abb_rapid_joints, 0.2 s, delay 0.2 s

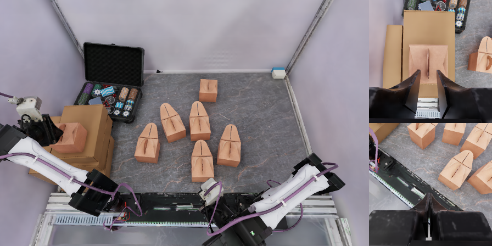R joints 123 75 68 -75 63 79, -8 -47 233, 71 55 -45, 62 -79 2, 0. L joints 63 69 85 -75 44 46, 192 468 308, 78 3 -62, 6 -100 4, 29. Camera -139 -8 952, 50 3 -87, 2 -100 -2
T_ROB_R: MoveAbsJ [122.9,74.8,67.6,-74.6,63.2,79.5], vmax, fine, tool0;
T_ROB_R: g_MoveTo 0.0;
T_ROB_L: MoveAbsJ [63.5,69.0,85.5,-75.4,43.7,46.2], vmax, fine, tool0;
T_ROB_L: g_MoveTo 28.7;

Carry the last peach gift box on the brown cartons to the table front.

T_ROB_L: MoveAbsJ [59.1,67.1,78.4,-65.2,41.4,41.7], vmax, fine, tool0;
T_ROB_L: g_MoveTo 25.2;
